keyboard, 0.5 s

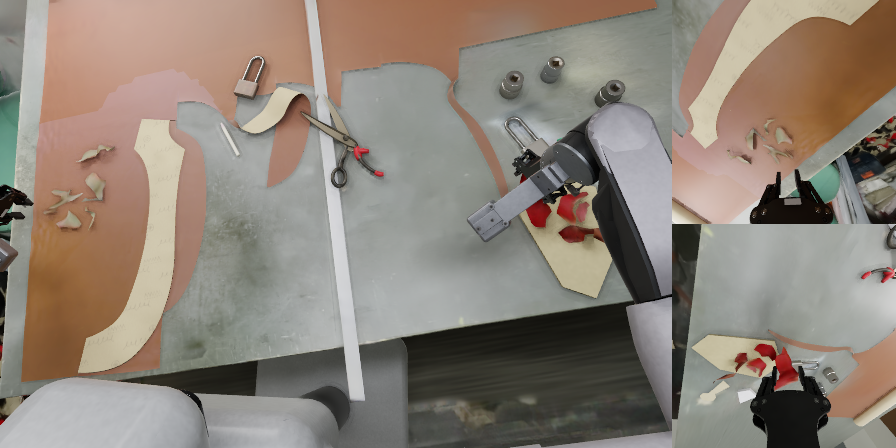R 227 731 279, 2 97 23, -56 -18 81, 38. L -723 757 282, 0 96 27, -67 20 -71, 24. Camera 852, -12 95 29, 99 13 0

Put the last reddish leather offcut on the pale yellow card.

R> d56 f24 s2 i1 q4 l1 x38
